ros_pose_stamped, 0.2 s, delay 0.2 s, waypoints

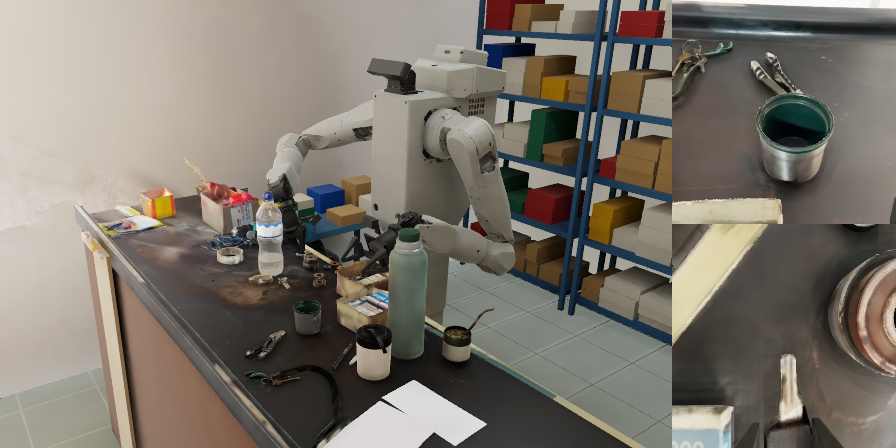R 366 -176 43, -21 27 -94, 78 63 0, 21. L 449 246 161, 94 -1 -35, 0 -100 2, 89. Camera 1366 1490 844, -53 -77 -34, -82 57 0
right_pose: {position: {x: 0.3655, y: -0.1762, z: 0.0430}, orientation: {x: -0.424, y: -0.889, z: -0.076, w: 0.156}}
right_gripper: {position: 0.0214}
left_pose: {position: {x: 0.4492, y: 0.2458, z: 0.1608}, orientation: {x: 0.821, y: 0.005, z: 0.570, w: 0.009}}
left_gripper: {position: 0.0891}

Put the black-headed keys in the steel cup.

right_pose: {position: {x: 0.3483, y: -0.1322, z: 0.0827}, orientation: {x: -0.486, y: -0.867, z: -0.082, w: 0.077}}
right_gripper: {position: 0.0000}
left_pose: {position: {x: 0.4489, y: 0.2440, z: 0.1633}, orientation: {x: 0.822, y: 0.006, z: 0.570, w: 0.009}}
